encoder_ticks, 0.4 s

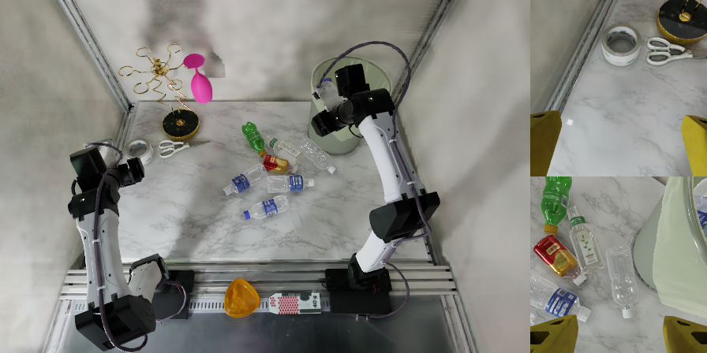R joints 16 98 113 -71 -2 -19, 402 -200 303, 52 16 -84, 50 -85 15, 53. L joints 23 52 55 -42 3 3, 273 403 251, 74 23 -63, 30 -96 0, 81. Camera -166 -6 965, 50 -1 -87, -1 -100 1
2225,3162,3328,1239,2029,1827,53,2305,2643,2669,1575,2077,2082,81

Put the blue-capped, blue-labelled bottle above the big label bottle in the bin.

2291,3139,3252,1248,2000,1719,53,2305,2643,2669,1575,2077,2082,82
